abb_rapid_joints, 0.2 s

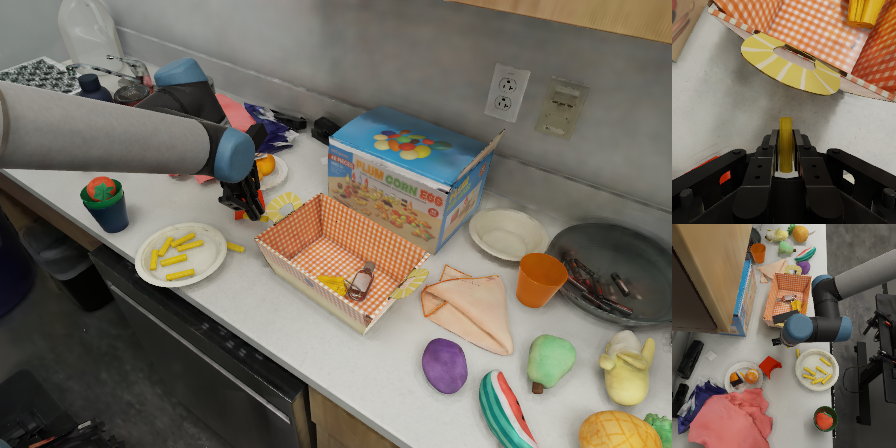R joints -173 -72 106 -129 -109 75, 567 124 85, 12 -32 -94, -93 -37 0, 12. Camera 105 -404 672, 60 43 -68, 58 -82 0
MoveAbsJ [-172.9,-71.5,106.0,-129.2,-109.1,74.7], vmax, fine, tool0;
g_MoveTo 12.1;

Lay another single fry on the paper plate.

MoveAbsJ [-172.7,-72.1,105.6,-128.5,-109.2,75.1], vmax, fine, tool0;
g_MoveTo 0.2;
